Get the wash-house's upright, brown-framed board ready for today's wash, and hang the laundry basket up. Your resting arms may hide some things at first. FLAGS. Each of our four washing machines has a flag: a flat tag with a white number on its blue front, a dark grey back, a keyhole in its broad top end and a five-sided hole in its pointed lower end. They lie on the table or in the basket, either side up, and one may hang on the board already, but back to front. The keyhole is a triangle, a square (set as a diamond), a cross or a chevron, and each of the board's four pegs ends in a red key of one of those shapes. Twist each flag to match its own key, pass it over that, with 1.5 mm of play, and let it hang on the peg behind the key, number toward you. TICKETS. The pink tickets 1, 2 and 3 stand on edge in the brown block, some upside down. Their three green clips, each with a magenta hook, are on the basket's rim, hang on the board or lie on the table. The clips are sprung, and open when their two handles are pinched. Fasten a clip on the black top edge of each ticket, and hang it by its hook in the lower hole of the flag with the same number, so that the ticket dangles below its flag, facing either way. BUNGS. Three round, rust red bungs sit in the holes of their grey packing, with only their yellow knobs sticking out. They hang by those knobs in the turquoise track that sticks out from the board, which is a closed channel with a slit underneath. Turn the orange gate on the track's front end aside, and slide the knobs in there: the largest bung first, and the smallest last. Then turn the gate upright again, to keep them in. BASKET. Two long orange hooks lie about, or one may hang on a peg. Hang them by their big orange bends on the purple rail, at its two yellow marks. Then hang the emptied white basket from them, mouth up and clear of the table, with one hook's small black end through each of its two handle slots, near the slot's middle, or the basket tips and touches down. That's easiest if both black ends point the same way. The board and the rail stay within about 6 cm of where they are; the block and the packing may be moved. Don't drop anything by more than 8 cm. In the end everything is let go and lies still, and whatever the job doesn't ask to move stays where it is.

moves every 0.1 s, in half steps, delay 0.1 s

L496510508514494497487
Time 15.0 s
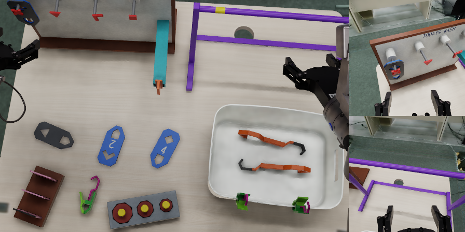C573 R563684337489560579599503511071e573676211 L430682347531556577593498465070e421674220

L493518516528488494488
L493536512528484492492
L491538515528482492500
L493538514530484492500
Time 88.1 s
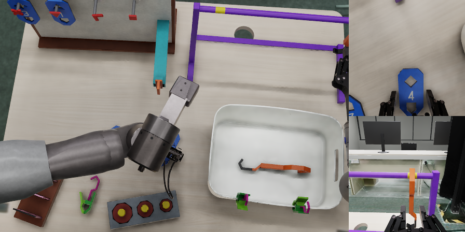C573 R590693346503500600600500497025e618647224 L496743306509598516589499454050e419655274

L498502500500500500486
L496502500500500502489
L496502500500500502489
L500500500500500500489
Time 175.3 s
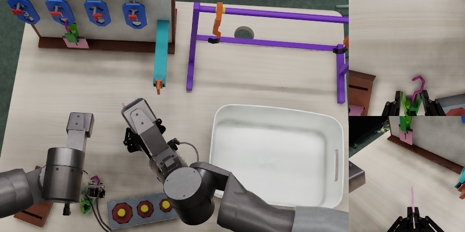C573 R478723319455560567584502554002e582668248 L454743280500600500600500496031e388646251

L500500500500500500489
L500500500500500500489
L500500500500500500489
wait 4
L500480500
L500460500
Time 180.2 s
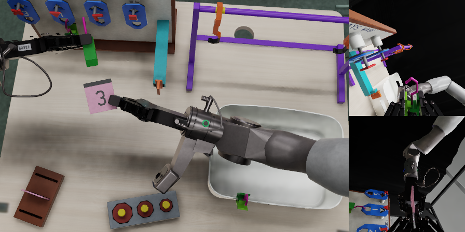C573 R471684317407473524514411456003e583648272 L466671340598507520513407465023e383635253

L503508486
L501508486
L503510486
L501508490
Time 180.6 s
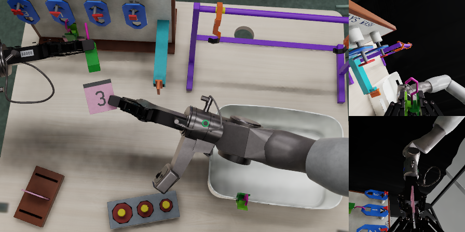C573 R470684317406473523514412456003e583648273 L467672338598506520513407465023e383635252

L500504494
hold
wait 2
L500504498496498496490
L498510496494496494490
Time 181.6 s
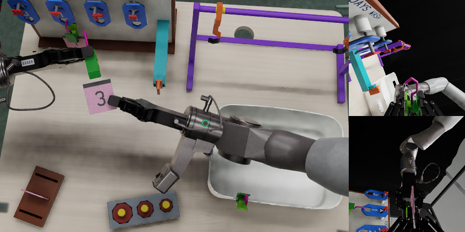C573 R470685317406473523514412455003e583648273 L466675336597502523509405469023e382636250

L505508484
L503508486
L503508488
L501508488
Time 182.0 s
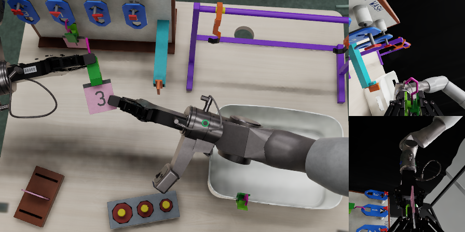C573 R470684317406473523514412455003e583648273 L467676333597502522509405469023e382636249

L501508488
L501506488
L502502492
L502502498
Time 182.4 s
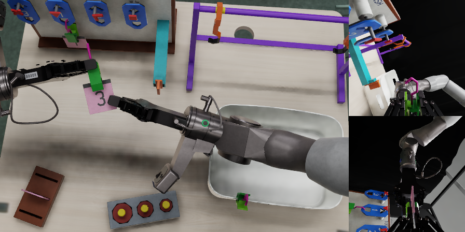C573 R470684317406473523514412455003e583648273 L467677331597502522509405470023e381636248

hold
hold
L500502500500500500520
L500502500500500500520
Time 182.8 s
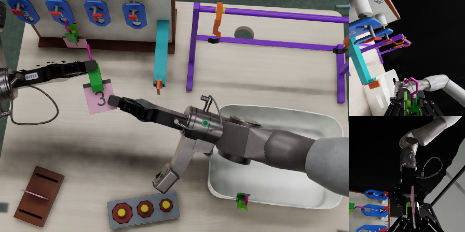C573 R470684317406473523514412455003e583648273 L468678331597502522509405470026e381636247

L500500500500500500515
hold
hold
hold
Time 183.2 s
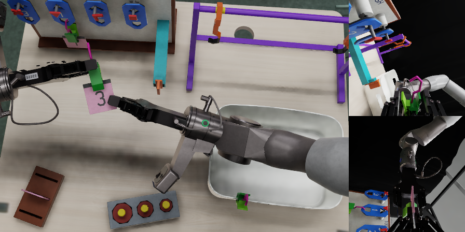C573 R470684317406473523514412455003e583648273 L468678331597502522509405470043e381636247

hold
L484500495
L465500492
L453502493
L455502491
R497504510507506490499 L462506494503490512520
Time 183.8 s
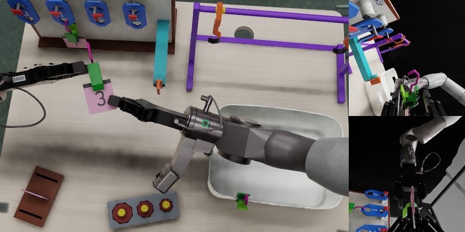C573 R470684317406473523514412455003e583648273 L461677329597501522508405469043e379633246

R495508520517510479499 L466510498505482524520
R492506529521512477499 L468504496508480528513
R486508533521514477499 L468506498508480528500
R476508533519514479499 L468510500508480526500
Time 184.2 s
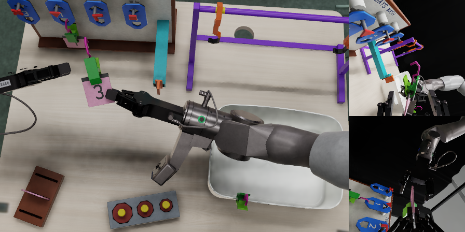C573 R469687322405484528498417445003e584645275 L454679330592515535528410468062e375624240

R470508532519514479499 L468512504508482526500
R466510532519514479499 L468514506508482528500
R464510532519514477499 L470514508508480528500
R462510530517514477499 L474516506508480526500
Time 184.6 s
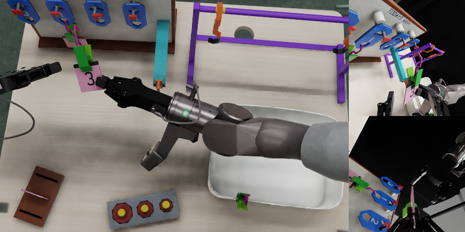C573 R463690330407495538478427435003e580641278 L447682332581530550550419468063e372613236

R461508526517512477499 L478516505505482524500
R475504511509506485499 L490510503503490514500
R477500509509504487499 L496506504503490514500
R477506513511508483499 L492510506505486518500
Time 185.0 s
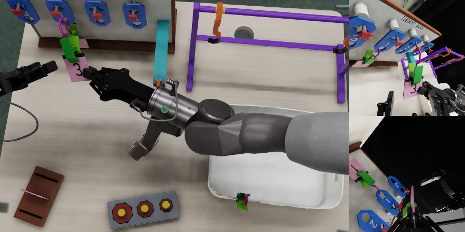C573 R457692335411504545463438431002e574638282 L443684334570539560564429471063e372608234

R473502512511506485499e478494507 L496508504505488516500
R484500503506502492499e490502501 L498506500502494508500
R488502505504504494499 L500504500502496506500
R486504503506502494499 L498506502502494508500
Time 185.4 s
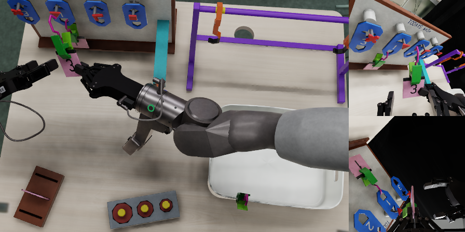C573 R453692337413509549455446429002e571637283 L442686335561543566573436474063e372606233

R484502501506500494499 L502504502500494508500
R488502505506502492499 L504504502500494508500
R486502505506502492499 L504500504502494508500
R486500503508502494499 L504500506504496508500
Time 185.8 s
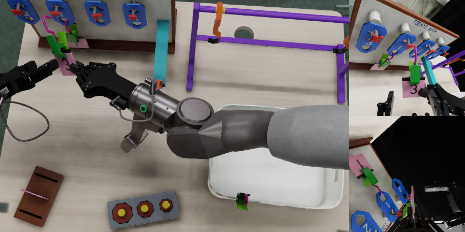C573 R451693338414512550451452428002e568636284 L441687336555546570578441477063e372607234

R490502503506502494499 L502500504502496506500
R496502500
Re506508496 L504496500
Re508510494
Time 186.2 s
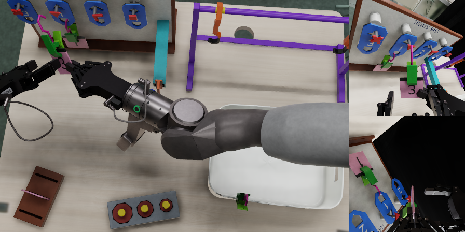C573 R449693338415513551449456426002e566635285 L442687336552547571580444479063e372607234

R504502502
hold
hold
hold
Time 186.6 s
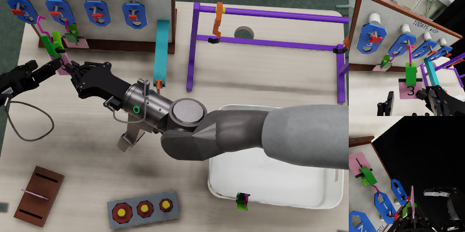C573 R449693338415513551449455427003e567636284 L442687336552547571580444479063e372607234

hold
hold
hold
L509508514504502500500
L517514523
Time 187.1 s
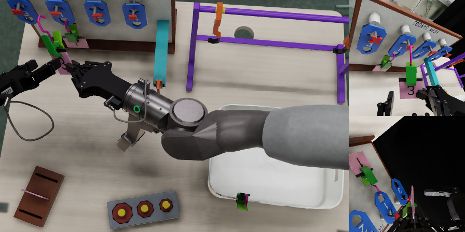C573 R449693338415513551449456427003e567636284 L442687337552547572580444478063e372608234

L517514521504500498500
L515510519
L511510515
L509508514
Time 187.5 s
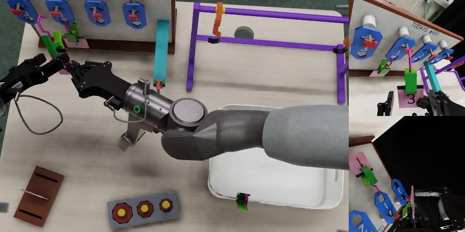C573 R449693338415513551449456427003e567636284 L445689341553545573580444476063e372615236

L507508512
L509508510
L509508510
L507506510
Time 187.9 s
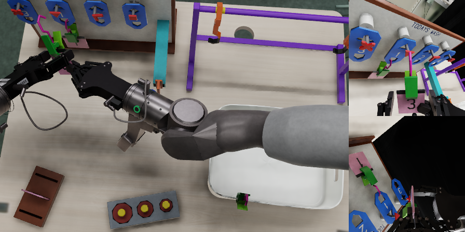C573 R449693338415513551449456427003e567636284 L447691343553544573580444476063e373618237

L504504508
L502502504500500500476
L500502500500500500476
L500502500498500500484
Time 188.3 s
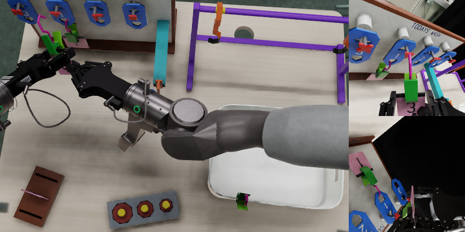C573 R449693338415513551449456427003e567636284 L447691344552544573580444477052e374620238

L504502498500502500490
L502500500500502500490
L502500500500500500490
L502502498
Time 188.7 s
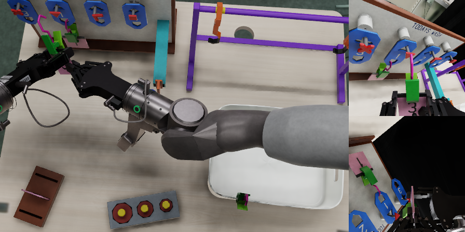C573 R449693338415513551449455427002e567636284 L447691344553545572580445476049e374620238

hold
hold
hold
R498500500500500500521
R498500500500500500521
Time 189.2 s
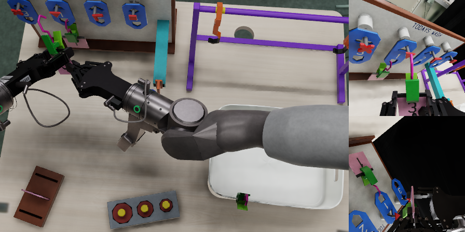C573 R449693338415513551449456427004e567636284 L447691344552545573580445476049e374620238

R498500500500500500515
hold
hold
hold
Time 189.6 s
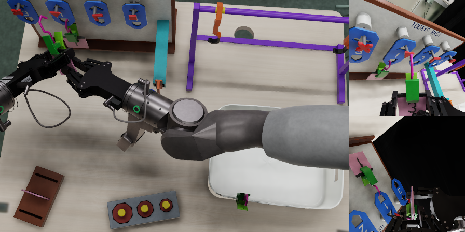C573 R449693338415513551449456427022e567636284 L448691344553545572580444476049e374620238

hold
R516498491
R531496482
R541494480
R541492482
R549482485486502505529 L494504504504498502490
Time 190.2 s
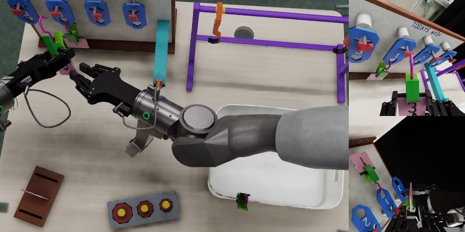C573 R454692334415513551449455427022e573634284 L448692344553545572580445476049e374620238

R559472489475504510529 L490510507508494502490
R563466488471504514518 L490514505510492501490
R563468484469504512500 L490516503510494501490
R563474478467504512500 L488518505510494501490
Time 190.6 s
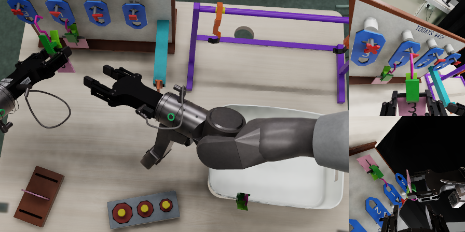C573 R466688330415517550451439438050e586631281 L445693346549540577582448476049e374622238

R563474476467504512500e576486464 L486518505510494503490
R562480472465506510500 L486520503510494503490
R562480470465506510500 L486518505510494503490
R558482467467504510500 L486520505510494503490
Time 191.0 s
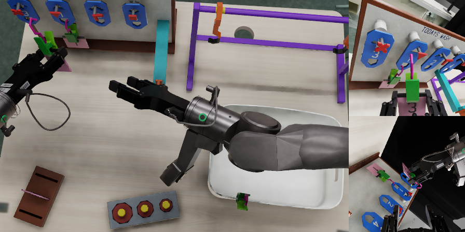C573 R478685324415524547454422458050e600627275 L442696347544535583584452475049e375626237

R560484468467506510500 L486520505510494503490
R558488467467506510500 L484522503508494504490
R558490465466506508500 L484520505508494504490
R558492465464506508500 L484518505510496503490
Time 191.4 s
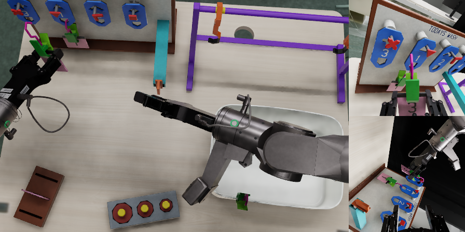C573 R489683316415530543459411482050e612623266 L439699348540529587587456475049e376630238

R558494465464506508500 L484520505510496503490
R560496466466506506500 L484520505510496505490
R560496464466508506500 L484520505510498505490
R560498464466508506500e538486434 L484520505508498504490
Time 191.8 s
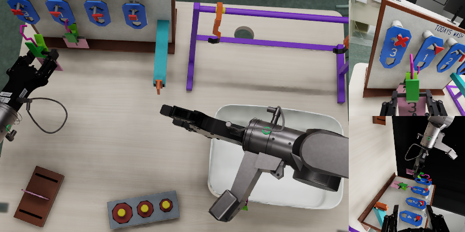C573 R500683308414537537464407508050e621619255 L435702349536523590589462474049e378634238

R558502463466508506500e534488434 L484520505508496506490
R560504464464510506500 L484518505510498505490
R558504463464510506500 L484520505510498505490
R560506464466510504500 L482520507508498506490
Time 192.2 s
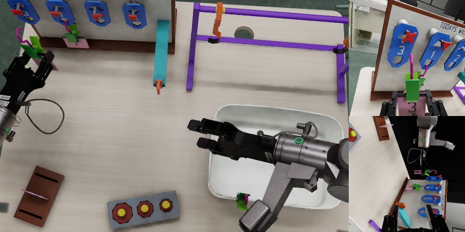C573 R512684300414542531469411534050e627616243 L432706351534518592591467473049e380639238

R560508464466510504500 L486520507508498506490
R560508466466510506500 L484518507510500507490
R558510467466512506500 L486518507510500507490
R560514470466514504500 L485516511510500507490
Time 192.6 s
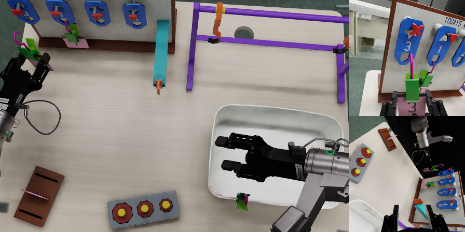C573 R523685291414545525476422558050e631612231 L428710352533513594592474472049e383643238

R558516469466514506500 L487516511510502507490
R556520471466514508500 L487514511511502509490
R556526469466514508500 L489514511511502509490
R552532469469514510500 L491512513510502507490
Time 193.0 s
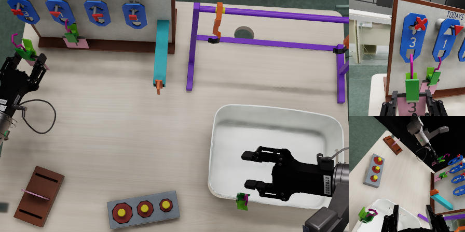C573 R534688284414546521486438578050e632610223 L425713353533508594593482469049e386648240

R550536469469516510500 L491512513510504507490
R542546467469516514500 L495508512510504507490
R534550468471516518500 L495508512509504510490
R518562469473514520500 L499506512509504510490
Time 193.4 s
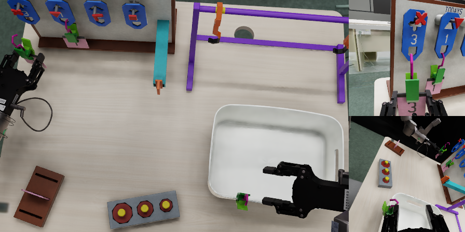C573 R543695278411541521501456590050e632610221 L424715355535503593593490465049e390652242

R508564473479512521500 L499504514508504508490e522522505
R501546478487506513500 L503502510506504504490e516518499
R495540482491502511500e491534523 L496500508504502502490
R491532488493504512500e489540525 L498500508504502504490
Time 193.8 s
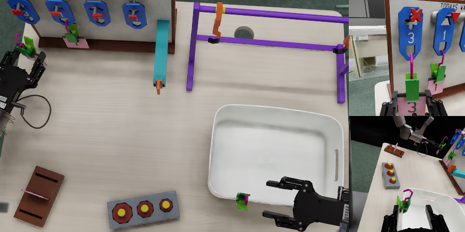C573 R544705274408532523512468594050e631616229 L424716357539500592592497462049e393655243

R491538486493504510500 L501496510504502504490
R491530486495502510500 L503496510504502504490
R495520490496500506500 L502496506
R498510494 L507498510
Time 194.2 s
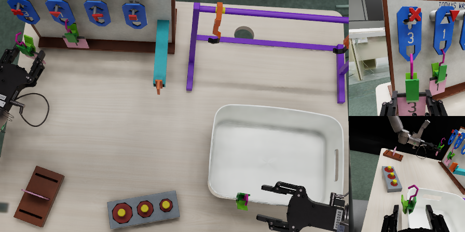C573 R542710273406525524517473595050e628623234 L423716358540499592592500460049e395656244

L509498514
L509498516
L509498516e514512501
L509500516e514512501
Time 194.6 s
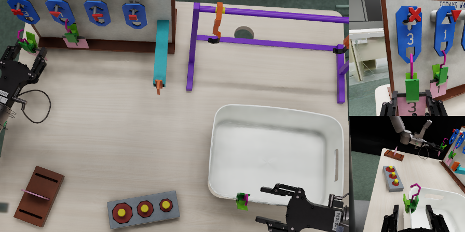C573 R542711272406525524517474595050e628624234 L425716360540499592592501460049e396657245

L503498516
L503498510
L500494508
L500496504
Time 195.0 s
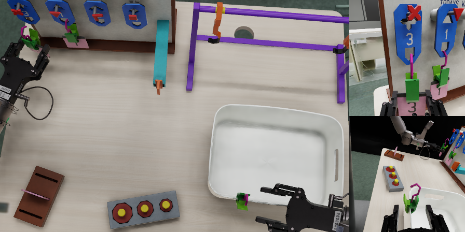C573 R542711272406525523517474595050e628624234 L426716362540499592592501460049e398658246

L500496504
L500496504
L500496504
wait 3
L504500508
L507500516
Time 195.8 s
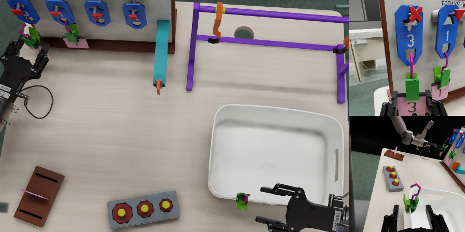C573 R542711272406525523517474595050e628624234 L426716363540499592592500460049e398658246

L505498520
L505498520500498502490
L505504516
L507508512
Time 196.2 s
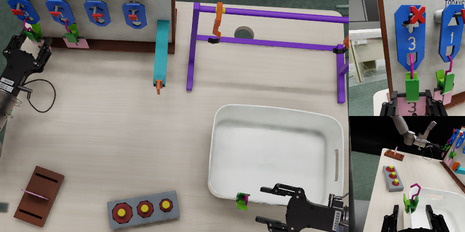C573 R542711272406525523517474595050e628624234 L427715367539499592592501461049e400659248

L505510510
L503508510
L502510506
L502514504
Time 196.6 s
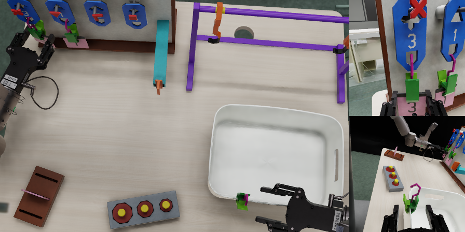C573 R542711272406525523517474595050e628624234 L428717369539499592592501461049e403661250

L500512502
L500506502
hold
hold
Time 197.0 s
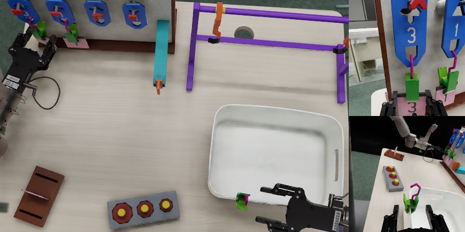C573 R542711272406525523517474595050e628624234 L428719369539499592592501461049e405662252

hold
hold
L500500498500500500515
L500500498500500500515
L500500498500500500511
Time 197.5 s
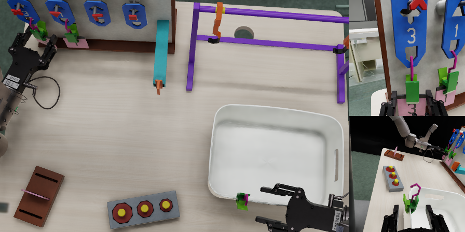C573 R542711272406525523517474595050e628624234 L428719369539499592592501461056e405662252

hold
hold
hold
hold
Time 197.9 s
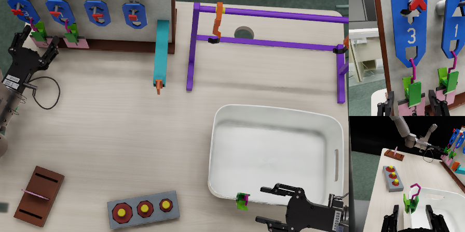C573 R542711272406525523517474595050e628624234 L428719369539499592592501461062e404662251

L493500484
L486500469
L482504459
L484502459
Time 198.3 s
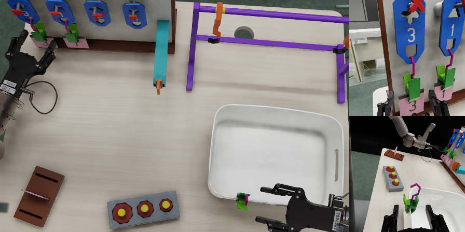C573 R542711272406525523517474595050e628624234 L426719365539499592592501461062e402660249

L486502459496512508460
L486500459493526514460
L483500455491532519471
L483502449491532519490
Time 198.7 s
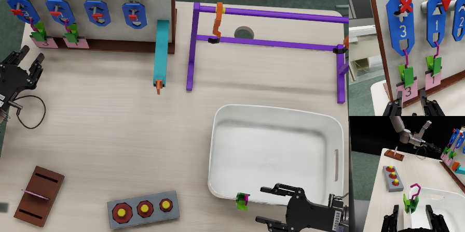C573 R542711272406525523517474595050e628624234 L424719356550505586586506449028e395656245

L485504441491530519500e467470478
L484504437493530518500e469472476
L482498435493528514500
L482500435493528516500
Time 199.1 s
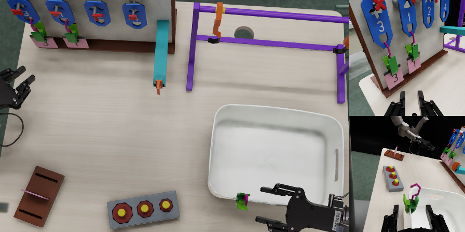C573 R542711272406525523517474595050e628624234 L422720344567517572571512431022e388649241

L486502433493526516500
L488502433493526514500
L490504430493528514500
L488504433493526514500
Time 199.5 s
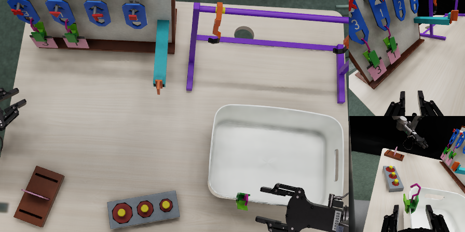C573 R542711272406525523517474595050e628624234 L419720330578529556554515417022e382642239

L490504432493526514500
L492504430493526514500
L492504432493526514500e485476483
L492506430493528514500e487478483
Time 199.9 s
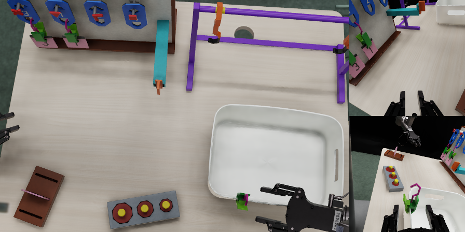C573 R542711272406525523517474595050e628624234 L418721315583540539535516408022e379636237

L492502436495526514500
L492504436495528516500
L496506434493530516500
L498506436491530517500
